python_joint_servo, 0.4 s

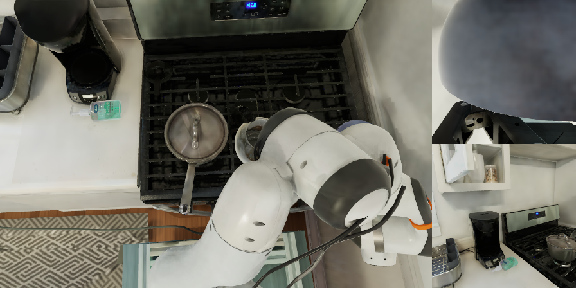R joints -25 44 -49 -134 130 72 -151, 371 -468 164, 99 -11 -2, 10 99 0, 70. Camera 102 -12 971, 32 -1 -95, -3 -100 0
arm.servo_j([-0.440, 0.775, -0.858, -2.344, 2.260, 1.256, -2.628])
arm.gripper.move(0.070)

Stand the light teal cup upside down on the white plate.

arm.servo_j([-0.439, 0.775, -0.859, -2.344, 2.260, 1.257, -2.626])
arm.gripper.move(0.087)
